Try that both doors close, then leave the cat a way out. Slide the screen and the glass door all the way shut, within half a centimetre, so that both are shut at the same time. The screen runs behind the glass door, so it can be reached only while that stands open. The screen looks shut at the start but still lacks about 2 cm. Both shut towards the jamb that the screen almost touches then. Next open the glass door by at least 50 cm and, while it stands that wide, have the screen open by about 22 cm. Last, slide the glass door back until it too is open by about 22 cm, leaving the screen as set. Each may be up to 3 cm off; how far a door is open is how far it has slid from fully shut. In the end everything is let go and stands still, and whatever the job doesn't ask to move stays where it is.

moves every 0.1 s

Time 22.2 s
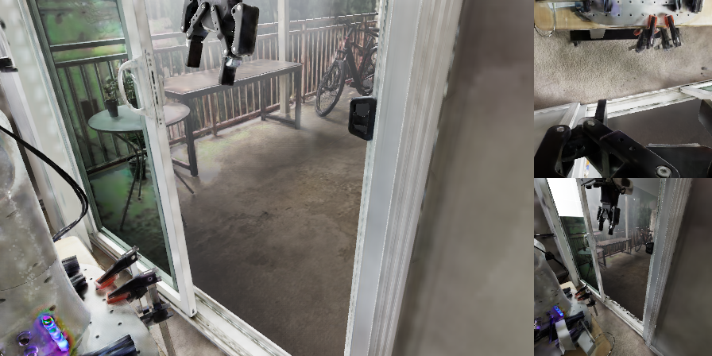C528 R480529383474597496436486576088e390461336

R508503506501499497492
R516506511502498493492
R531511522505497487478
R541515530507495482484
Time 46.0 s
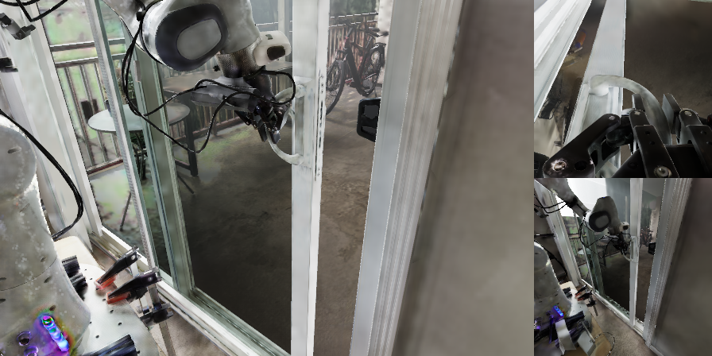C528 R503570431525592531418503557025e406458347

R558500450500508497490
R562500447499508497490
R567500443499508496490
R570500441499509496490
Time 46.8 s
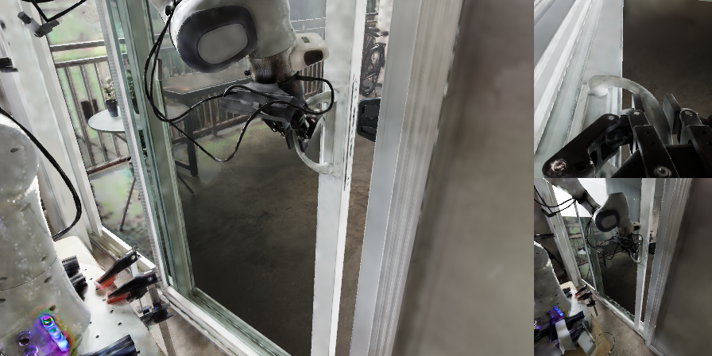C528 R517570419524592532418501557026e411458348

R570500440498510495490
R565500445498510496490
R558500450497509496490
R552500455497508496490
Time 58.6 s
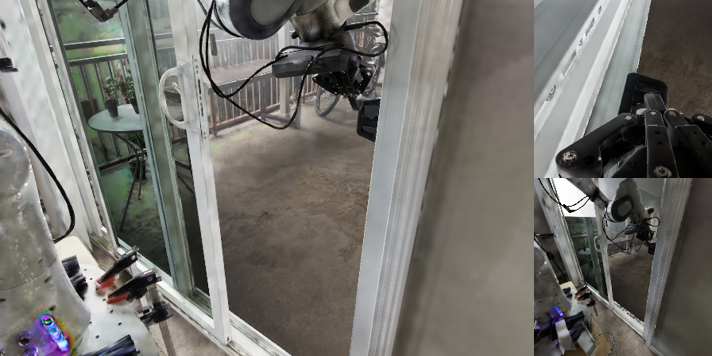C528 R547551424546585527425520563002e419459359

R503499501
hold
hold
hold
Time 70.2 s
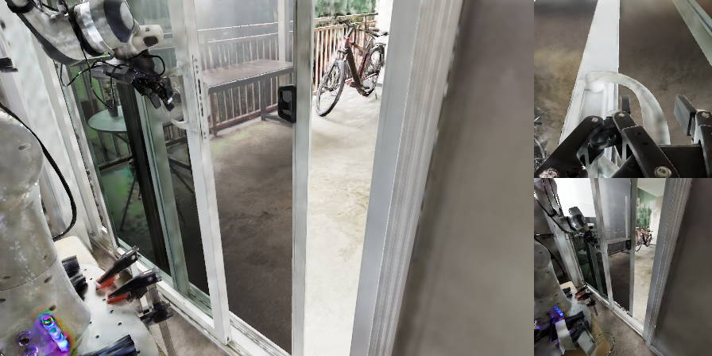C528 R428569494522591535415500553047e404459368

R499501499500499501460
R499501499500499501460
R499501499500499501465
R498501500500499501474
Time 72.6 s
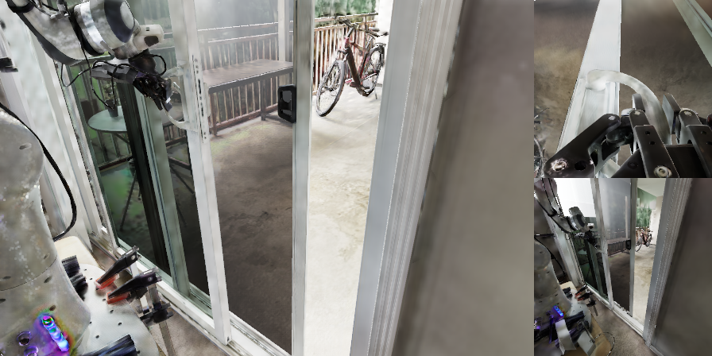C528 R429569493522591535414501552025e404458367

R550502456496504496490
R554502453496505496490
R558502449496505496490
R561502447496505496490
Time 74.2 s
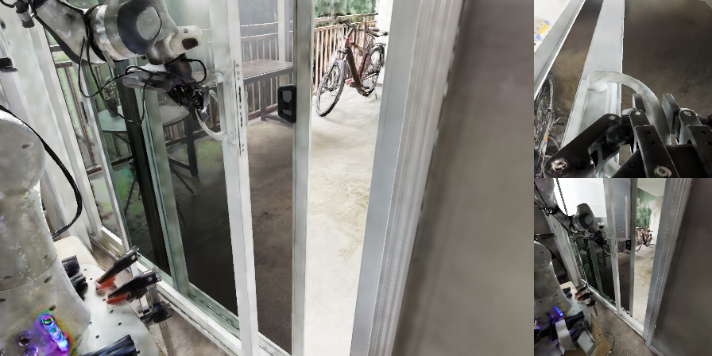C528 R459569468525591533417503555025e401458353

R570502440498505498490
R569502441498504498490
R569502442498504498490
R568502443498504498490
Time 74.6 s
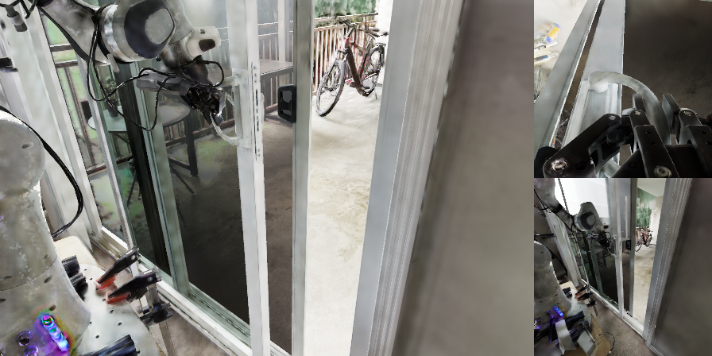C528 R470569459525591532417503556024e402458349

R568502443498504498490
R568502443498505498490
R567502444498505498490
R566502445499505497490
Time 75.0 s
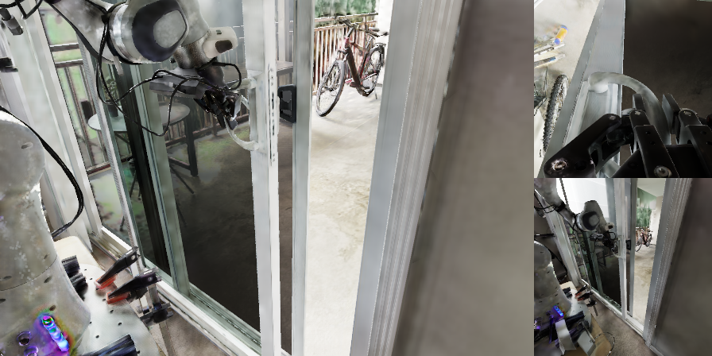C528 R479569451525592532417503556024e403458347

R562502448499505497490
R559502451499505498490
R554502455499505498490
R550502459499504498490
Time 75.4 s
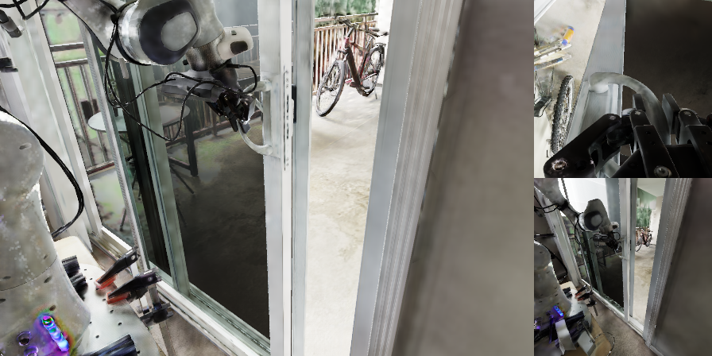C528 R486569445525592531418503557024e404458346

R543502465499504498490
R537502470499504498490
R532502474499504498490
R529502477499504498490
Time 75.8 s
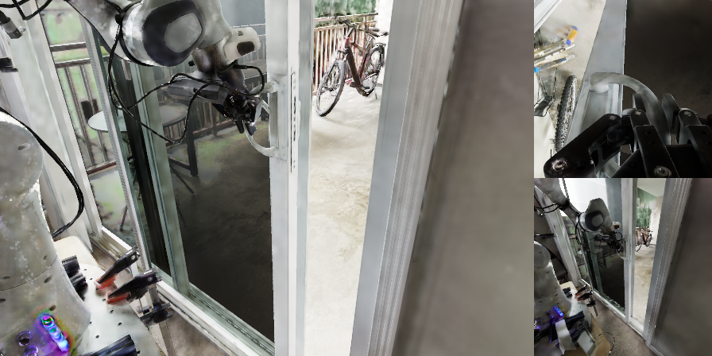C528 R490569442526591531418504557024e404458345

R528502478499504498490
R528502478499504498490
R528502478499504498490
R528502478499504498490
R514501489501502501490
R500500500503501504490
R499499499503501503526
R499497497503501503526
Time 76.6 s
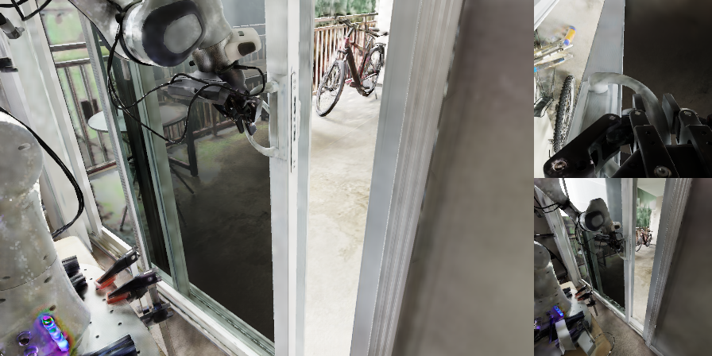C528 R490569442525591532418502557028e404458345

R493490490502501503530
R487482482502500502521
R477470470502499501523
R469461459502499500514
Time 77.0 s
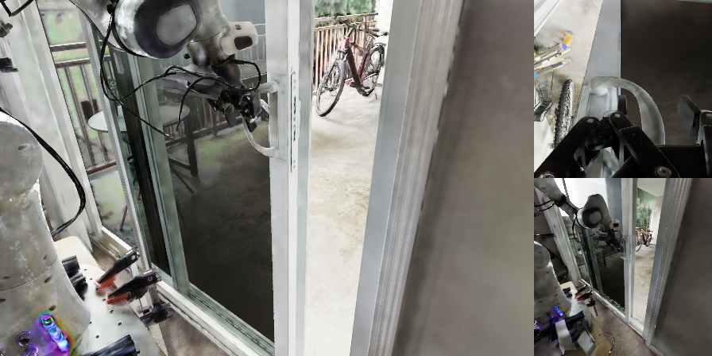C528 R486565438522592532419499558057e399460338

R466457453502500499527
R466457450501499498521
R472466457501499497520
R478475464501499496511
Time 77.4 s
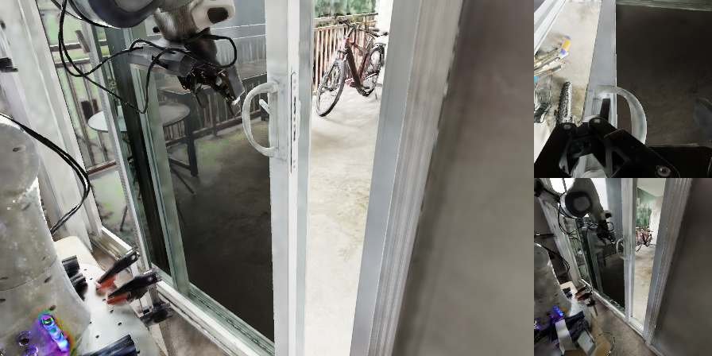C528 R477552427521592534419497558084e385468321

R488487476500500496507
R495496485499500497500
R501501491498500497500
R505503494
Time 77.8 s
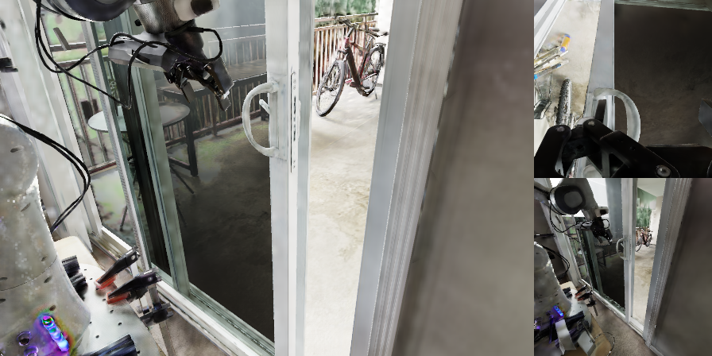C528 R473550423522591535418497558088e379473314

R506502495
R507501495
R506501496
R505501497
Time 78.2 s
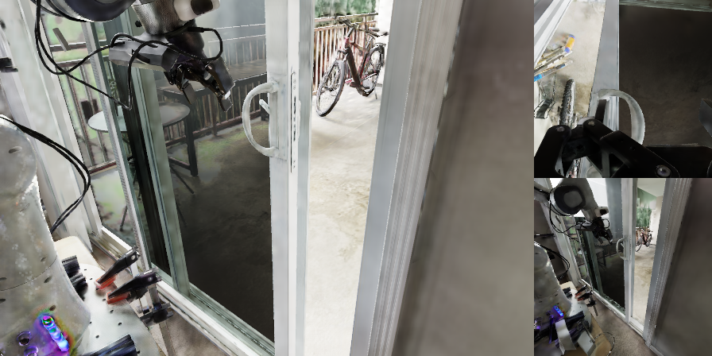C528 R474550422523591534419500558088e378473315

R503501499
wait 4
R501499502
R501499502
R501499502
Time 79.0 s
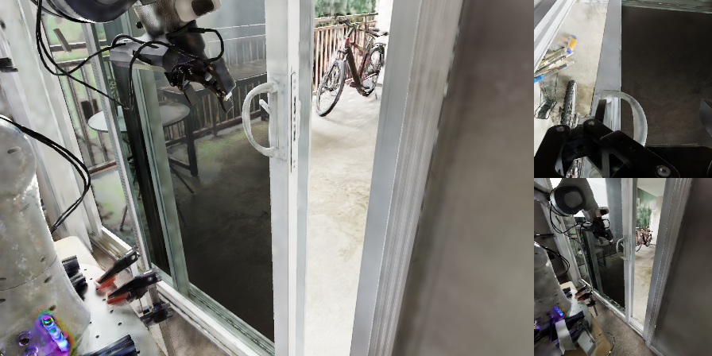C528 R475550421524591533418500558088e378473316

hold
hold
hold
hold
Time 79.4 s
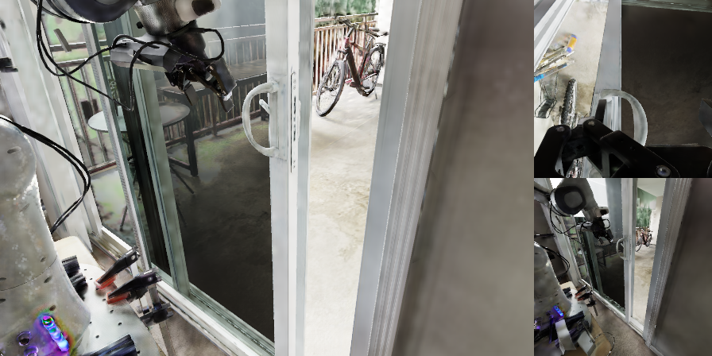C528 R475550422524591533418500558088e378473316

hold
hold
hold
hold
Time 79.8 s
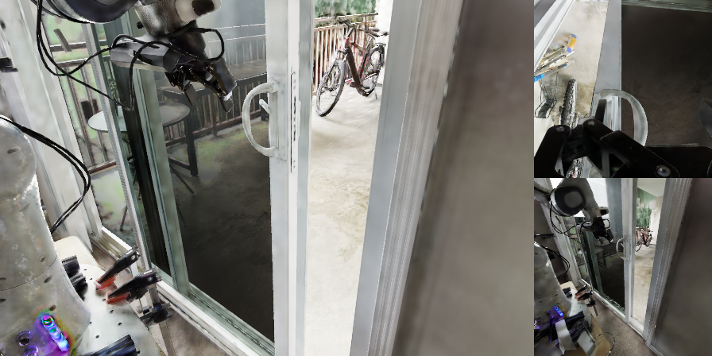C528 R475550422524591533418500558088e378473316

hold
hold
hold
hold
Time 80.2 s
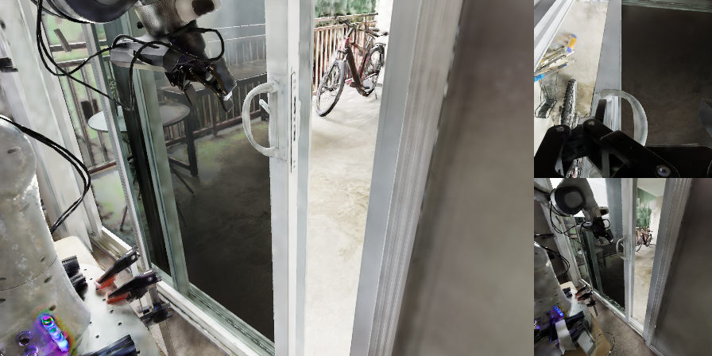C528 R475550422524591533418500558088e378473316

hold
hold
hold
hold
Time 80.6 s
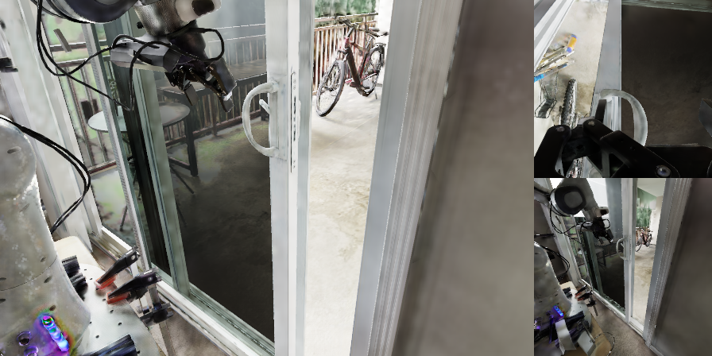C528 R475550422524591533418500558088e378473316

done
